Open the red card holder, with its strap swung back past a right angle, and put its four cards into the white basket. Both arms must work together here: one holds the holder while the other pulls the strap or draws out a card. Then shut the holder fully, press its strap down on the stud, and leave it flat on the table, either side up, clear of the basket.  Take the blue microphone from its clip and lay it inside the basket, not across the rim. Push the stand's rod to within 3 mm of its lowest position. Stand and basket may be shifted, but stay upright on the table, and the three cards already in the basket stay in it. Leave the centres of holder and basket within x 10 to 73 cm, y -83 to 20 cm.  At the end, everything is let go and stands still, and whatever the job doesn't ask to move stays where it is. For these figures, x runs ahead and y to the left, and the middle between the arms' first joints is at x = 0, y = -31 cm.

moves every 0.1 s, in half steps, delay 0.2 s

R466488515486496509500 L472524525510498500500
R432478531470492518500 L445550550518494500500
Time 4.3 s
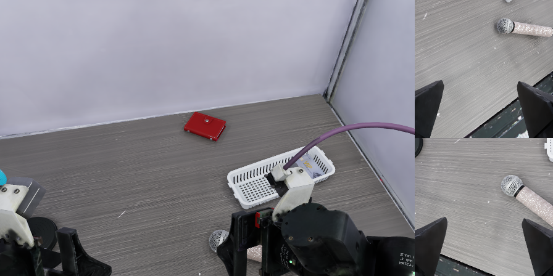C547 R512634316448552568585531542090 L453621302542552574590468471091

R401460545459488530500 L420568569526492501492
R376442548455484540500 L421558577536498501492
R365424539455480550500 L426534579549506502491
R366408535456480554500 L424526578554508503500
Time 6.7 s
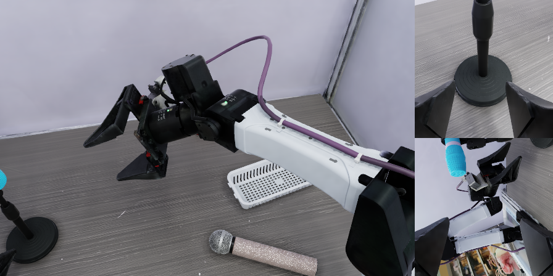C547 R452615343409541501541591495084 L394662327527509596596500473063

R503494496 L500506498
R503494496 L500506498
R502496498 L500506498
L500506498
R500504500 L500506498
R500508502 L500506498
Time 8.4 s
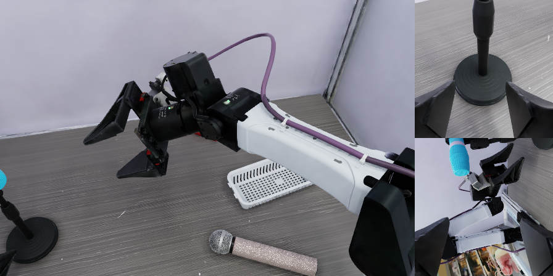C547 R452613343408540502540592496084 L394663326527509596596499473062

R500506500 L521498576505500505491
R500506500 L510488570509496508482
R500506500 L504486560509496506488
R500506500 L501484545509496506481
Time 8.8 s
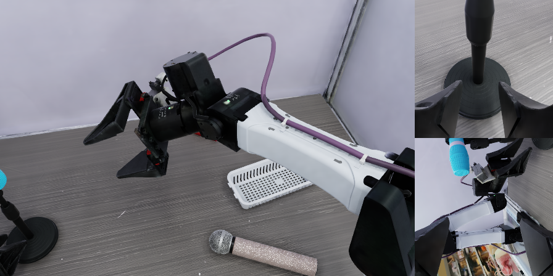C547 R452613343408540502540592496084 L397668334528513595596496472044

R500506500 L501480535509496506489
R500506500 L501480525509498506483
R500506500 L503480517509500506490
R500506500 L501480515509500506493
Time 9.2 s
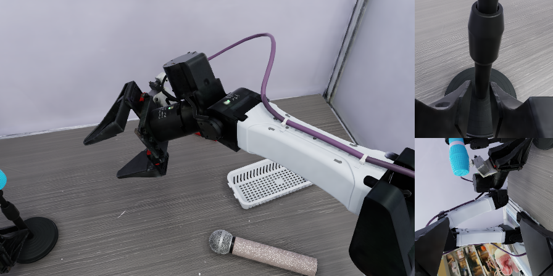C547 R452613343408540502540592497084 L398668340526513596596496474023

R500504500 L499480514509500506500
R500504500 L499480514509500506500
R500504500 L499480514509500506500
R500504500 L500480512509500506491
L500480510509502506491
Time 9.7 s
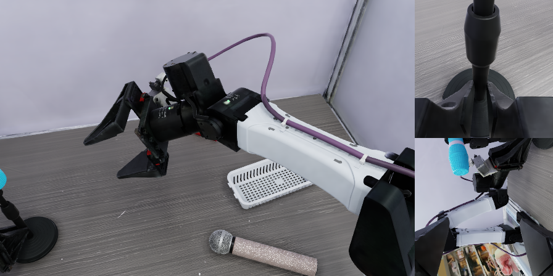C547 R452613343409540502540591496084 L398668340526513596596496474017

L500480508509502504491
R498504500 L498480508507502504490
L499480506507502504490
L499482506507502504490
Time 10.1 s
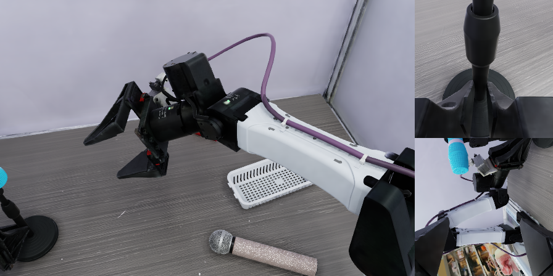C547 R452613343409540502540591496084 L398668341526513596597496475017

L499482506507502504490
L503470507507504504490
L509458506507506504490
L527452510507512504490
L545446511507520504490
L564446517509528506490
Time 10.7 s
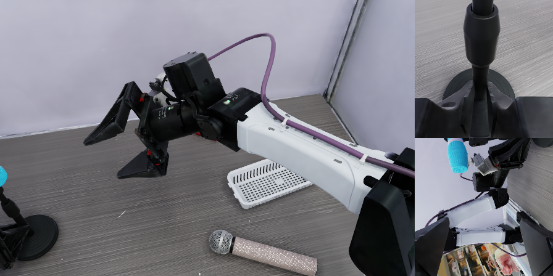C547 R452613343409540502540591496084 L398668341526513596597495475017

L574448519511534506490
L579450521515538507490
L584454520515540507490
L584456518517542508490
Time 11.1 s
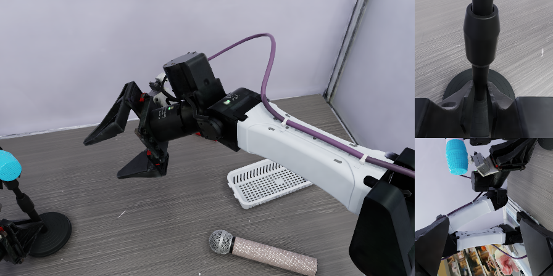C547 R452613343409540502540591496084 L407667343535515592594493465017

L584460518517542508490
L585466516515542507490
L579476514513540505490
L560484508511532504490
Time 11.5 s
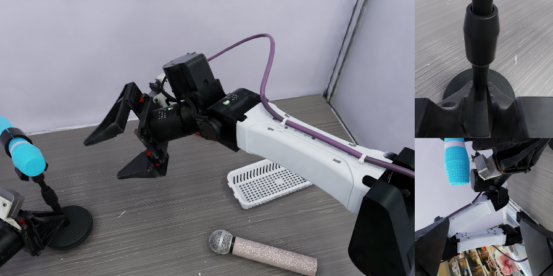C547 R452614343409541502541591496084 L419664346550513585586493450017

L550492504509528504490
L542492503509524504490
L542488507511524504490
L535484507513522505490
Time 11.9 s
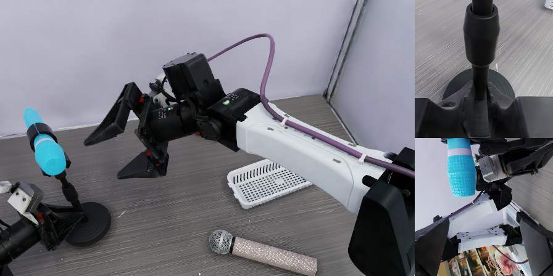C547 R452614343409541502541591496084 L428665348561513578579493439017

L530486504511520504490
L522488501511516504490
L520490500511516504490
L518490500511514504490
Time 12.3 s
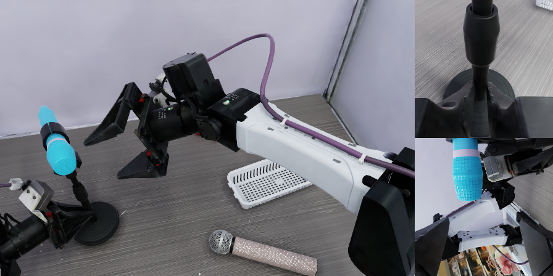C547 R452614343409541502541591496084 L432666349566513574575493435017

L515492499513514505490
L510492500513512505490
L508492502515510505490
L508490500514510503490
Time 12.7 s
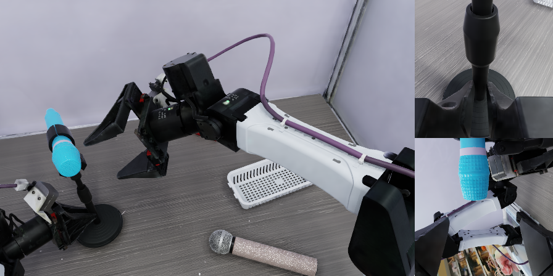C547 R452614343409541502541591496084 L434668349567513573574493433017

L509490498512510502490
L509488496510510502490
L509488496508508502490
L507488495508508502490
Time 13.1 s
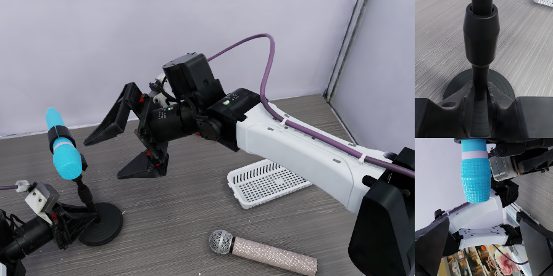C547 R452614343409541502541591496084 L434668350568512573573495432017

L507488495507508504490
L507488495507508504490
L507488497508506502490
L504490499506504501490
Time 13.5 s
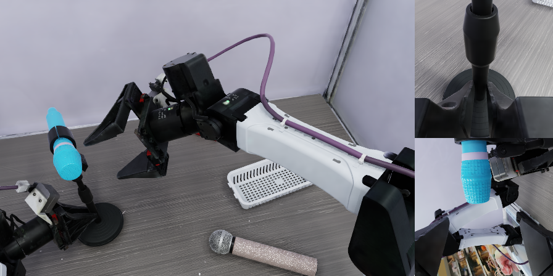C547 R452614343409541502541591496084 L434668349569512572573495431017

L502490500506502501490
L500492502
L497494504
L497494504
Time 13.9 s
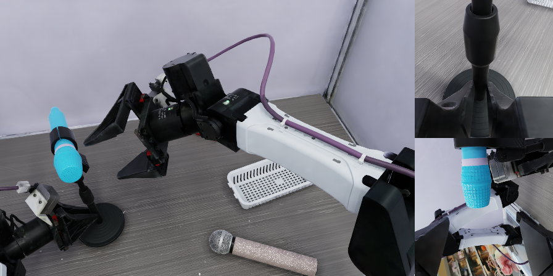C547 R452614343409541502541591496084 L435668349570511570571496429017

L497496504
hold
hold
R473504501
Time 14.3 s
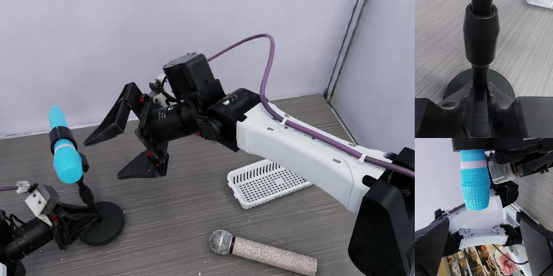C547 R452614343409541502541591496084 L435667349571510570571498429017

R444508503
R446508505
R438496503502500502493
R446482505503502505493
R447466509506504509495
R451472508505504507493
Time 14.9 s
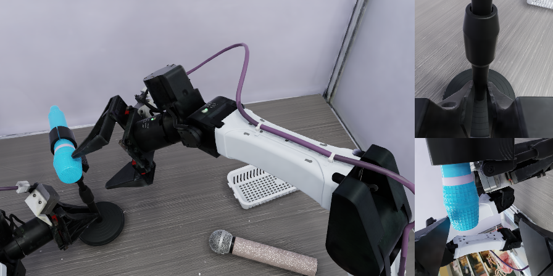C547 R445621343410544500544590495080 L435667349571510570571498429017

R458480506503502505493
R464480507503502505495
R470484506
R481484502
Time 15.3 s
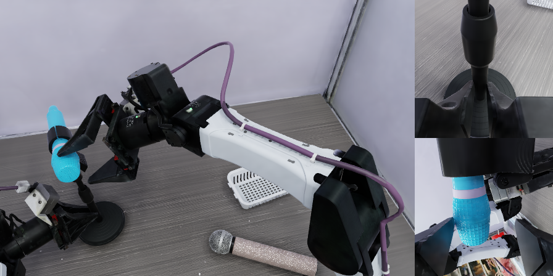C547 R438620344409542500542591496072 L435667349571510570571498429017

R481484502502504502492
R481484502502504502492
R477488501502504502494
R479492502
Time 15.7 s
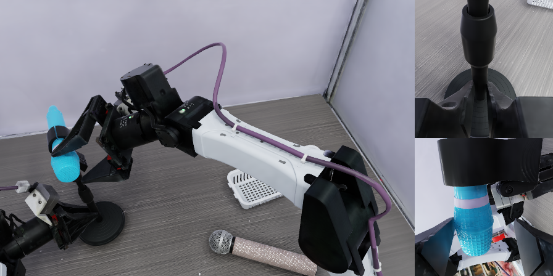C547 R435620344409541501541591496067 L435667349571510570571498429017

R483492503500502502488
R485490503502502502488
R489490504500502500480
R491498504500502498487
